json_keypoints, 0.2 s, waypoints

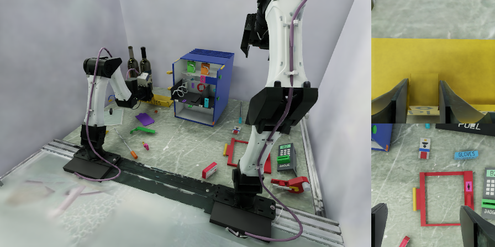R 254 -255 440, 80 4 -60, 3 -100 -2, 60. L 511 326 72, 99 -2 -13, -2 -100 0, 24. Camera -447 -266 627, 77 29 -58, 35 -94 0
{"right": {"points": [158.5, -260.0, 512.3, 252.6, -215.2, 440.6, 255.2, -295.5, 438.9]}, "left": {"points": [392.3, 327.7, 87.8, 510.8, 303.9, 71.5, 511.5, 347.8, 71.6]}}

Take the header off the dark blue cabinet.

{"right": {"points": [158.8, -258.1, 513.4, 253.4, -214.7, 441.6, 255.0, -294.3, 439.8]}, "left": {"points": [393.3, 329.1, 77.3, 511.9, 321.3, 57.8, 511.5, 341.3, 57.7]}}
